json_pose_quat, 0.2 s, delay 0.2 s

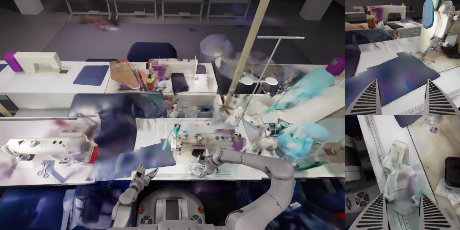R 458 -212 28, 12 22 -97, 94 -33 4, 76. L 465 155 100, 82 -29 -50, -33 -94 0, 104. Camera -69 35 1279, 65 -3 -76, -1 -100 2
{"right": {"position": [0.458, -0.212, 0.028], "rotation": [0.055, -0.808, -0.576, -0.112], "gripper": 0.076}, "left": {"position": [0.465, 0.155, 0.100], "rotation": [0.083, 0.854, -0.148, 0.491], "gripper": 0.104}}

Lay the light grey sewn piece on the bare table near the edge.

{"right": {"position": [0.460, -0.211, 0.027], "rotation": [0.052, -0.807, -0.577, -0.115], "gripper": 0.108}}
